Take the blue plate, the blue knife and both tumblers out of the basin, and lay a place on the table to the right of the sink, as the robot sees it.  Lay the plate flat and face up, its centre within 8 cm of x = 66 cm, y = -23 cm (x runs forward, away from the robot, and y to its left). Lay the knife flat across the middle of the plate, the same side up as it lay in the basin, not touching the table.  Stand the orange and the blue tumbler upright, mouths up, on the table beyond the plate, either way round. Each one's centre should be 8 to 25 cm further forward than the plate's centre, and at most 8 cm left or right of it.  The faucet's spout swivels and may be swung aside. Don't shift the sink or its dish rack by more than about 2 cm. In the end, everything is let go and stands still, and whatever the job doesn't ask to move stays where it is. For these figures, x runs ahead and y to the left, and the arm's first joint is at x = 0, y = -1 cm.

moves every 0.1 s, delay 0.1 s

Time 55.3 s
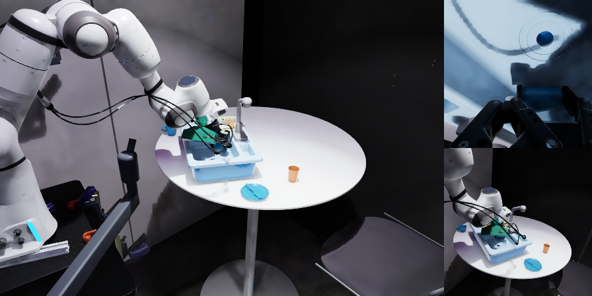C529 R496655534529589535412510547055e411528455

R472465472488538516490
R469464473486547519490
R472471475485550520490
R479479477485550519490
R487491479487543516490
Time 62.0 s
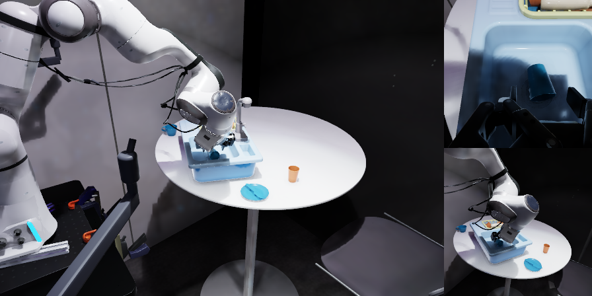C529 R489647517489577563598499518069e407523453

R501518513500488501500
R500523515501490501500
R499527514501492500500
R498524512501494500500
R498520509501495500500
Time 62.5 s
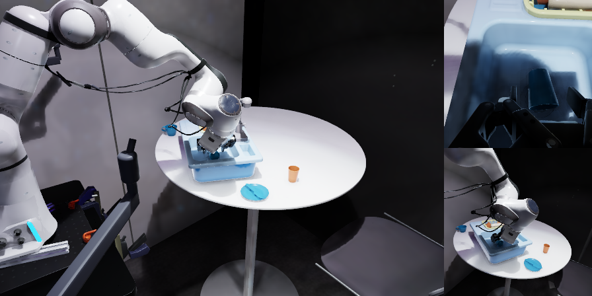C529 R489652522483577561597501526069e411527455

R500512506501496499500
R502506503501497498500
R502503501501497498500
R501502501501497498500
R501503500501497498460
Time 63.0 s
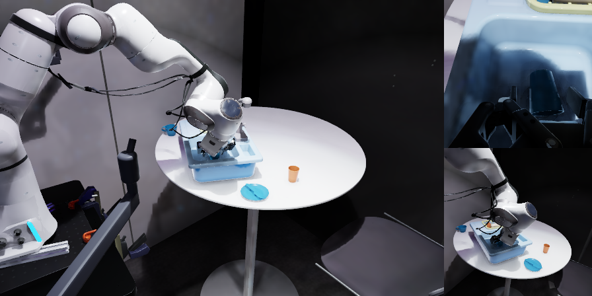C529 R489656523481577561596502527069e412530456

R500503500501497498460
R500503500501498499460
R500502500501499499460
R501501500501499500460
R501500501501500500461
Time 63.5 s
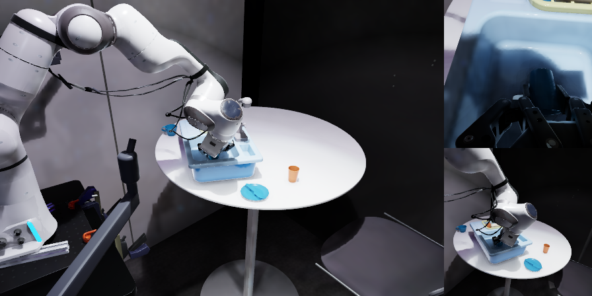C529 R489656523481577561596500529039e413530457

R500500501501500500462
R499500501501500500462
hold
hold
hold
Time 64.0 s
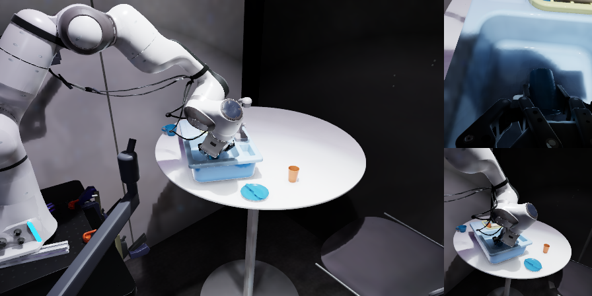C529 R489656523481577561596500529039e413530456

hold
R499495500
R499489500
R500478498500499499490
R502467497500497498490
R507459490499493493490
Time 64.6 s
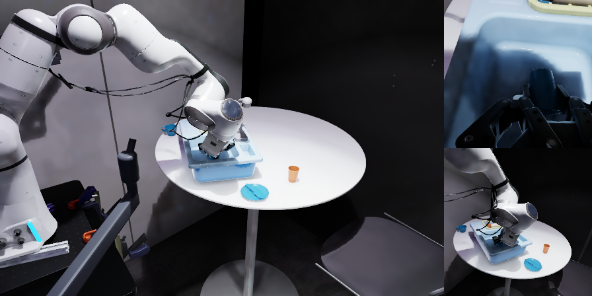C529 R490655524482577562596499529039e413530456

R511455483497489488490
R519457471496481480490
R526460463495475473490
R533466457494469468490
R539471454493467464490
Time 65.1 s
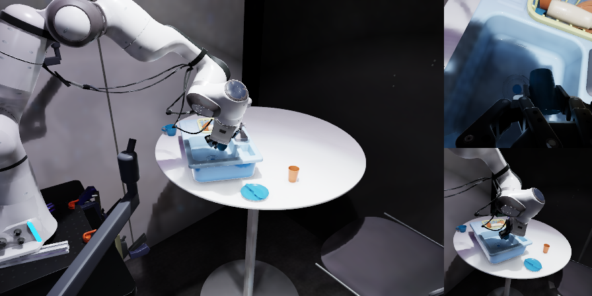C529 R497642518487581558585480548039e409525452

R543475455492465462490
R545477458491464460490
R548479462490463460490
R549481465490463460490
R551485468489462460490
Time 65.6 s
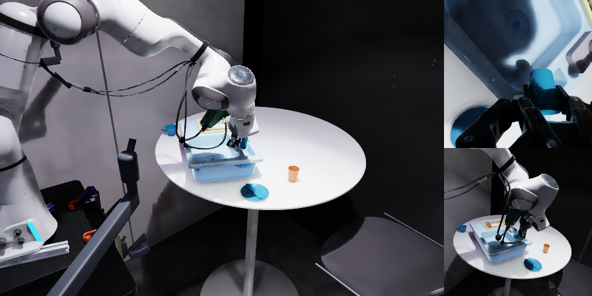C529 R515635502505587550538453579039e409523448

R553490470488462459490
R555500473488462459490
R557509476487462459490
R556521480488463459490
R555528485489465461490
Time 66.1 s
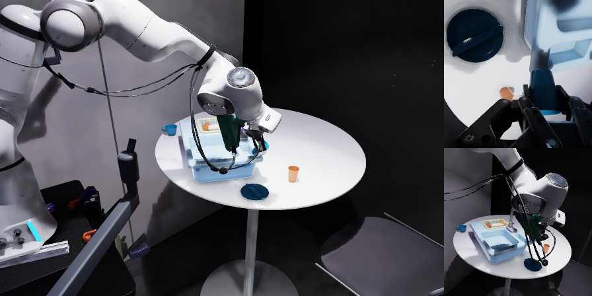C529 R533634491526584547472460587039e414526443

R542523491492474471490
R539527493493477473490
R539529495493476472490e530538487
R536534497494479475490e529541488
R532539497494483479490
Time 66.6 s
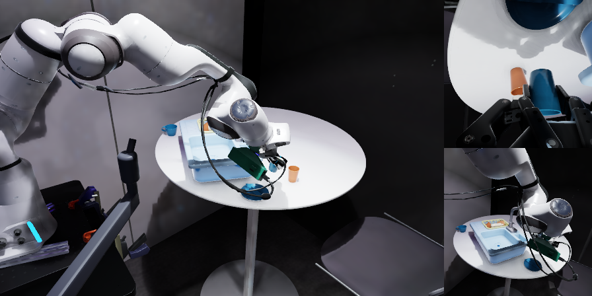C529 R546646487538576552432485572039e425537437

R525539499495490485490
R519536501497494489490
R514526503498497493490
R512517503498499495490
R510506502498500496490
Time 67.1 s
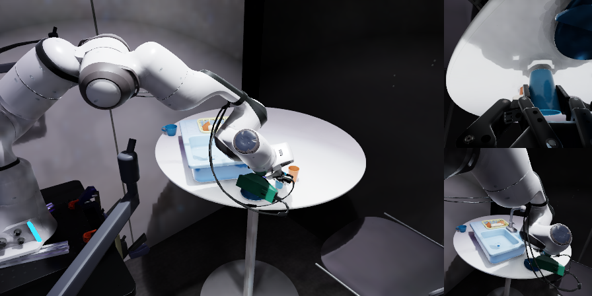C529 R551661486541573555423496563039e433550433

R509499502498500496490
R506499501498500497490
R505499501498501497490
R504499500498501497490
R504499500497500497490
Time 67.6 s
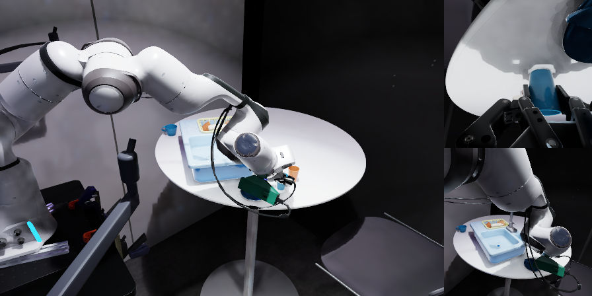C529 R552662486542572555423497563039e434552433

R503499501
R502499500
R501499501
hold
hold
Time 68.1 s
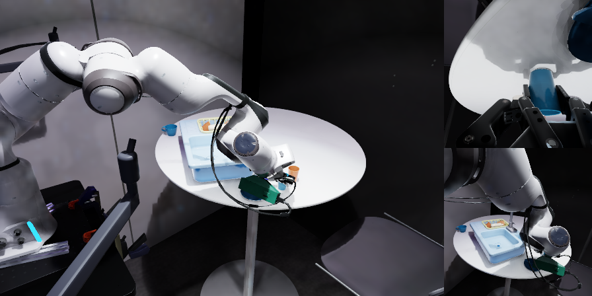C529 R553662486544572554423500563039e434552433

hold
hold
hold
hold
hold
R500500498500500501526
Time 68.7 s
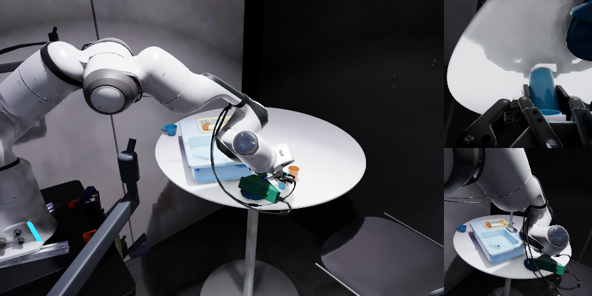C529 R553662487544572554422500563039e434552434

R500500498500500500526
R497494496501500500526
R495489495501500501519
R489476489501500501510
R484462483
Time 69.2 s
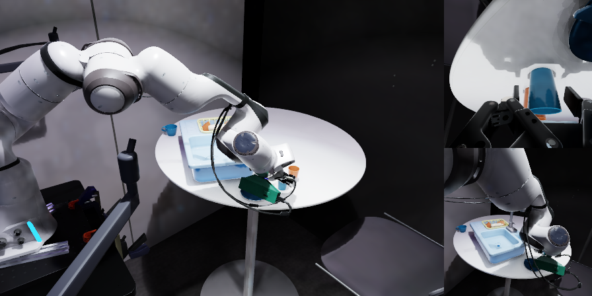C529 R554662486544572554423501563063e433551434

R478444479
R472430478
R470433482501499503500
R469443486501499504500
R470466491501499505500
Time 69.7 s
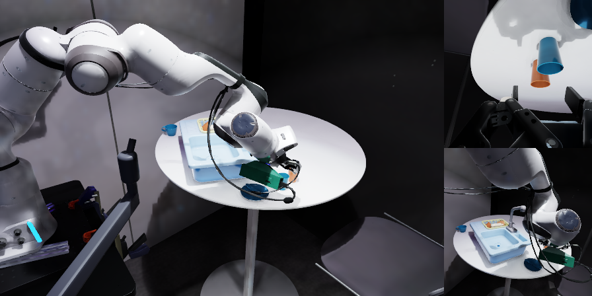C529 R554642480547570553423503564064e428540431

R473485495501499505500
R477498496501499505500
R481502497501500505500
R484501497501500505500
R486498498501500504500
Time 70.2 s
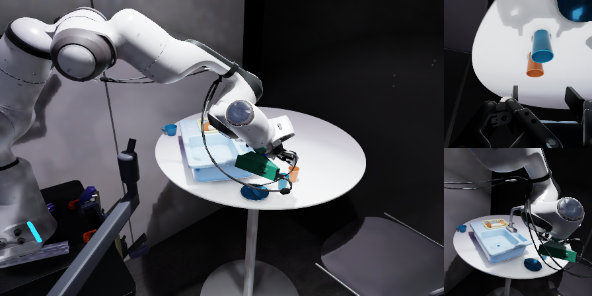C529 R550637479546571553423503563064e423533431

R488496498501500503500
R491496498
R495497499
R498498501
hold
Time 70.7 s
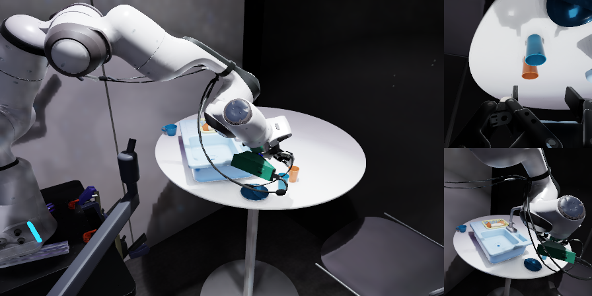C529 R546636478544572554423500563064e421531430

R501501502
R502501502
R502501501
R503501501
R503501500
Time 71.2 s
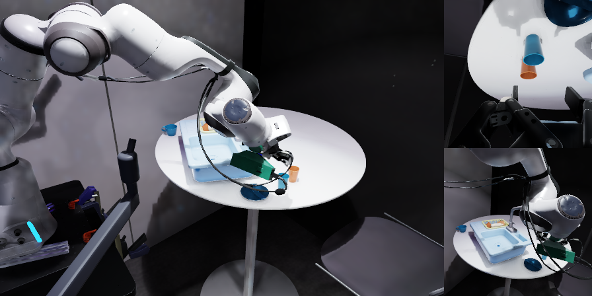C529 R546636478543572554422499563064e421531430

R503501500
R503501500
R503501500
R503501500
R503501500
R503501500
R503501500
R503501500
R503501500
R503501500
R502501500
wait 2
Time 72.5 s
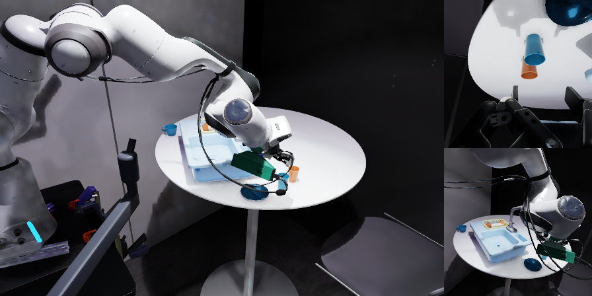C529 R547636478544572554423499563064e421531430

done
